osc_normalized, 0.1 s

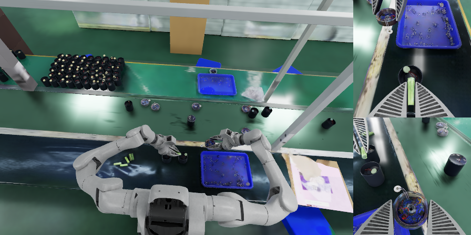R 465 -235 115, 22 63 -75, 95 -32 0, 68. L 379 -16 112, 4 -57 -82, -100 -6 0, 12. Camera -129 -20 1301, 55 2 -83, 6 -100 2

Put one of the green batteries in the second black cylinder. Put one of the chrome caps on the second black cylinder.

[0.000, 0.000, 0.000, 0.000, 0.000, 0.000, 0.05, 0.011, -0.062, -0.011, 0.000, 0.000, 0.000, 0.90]
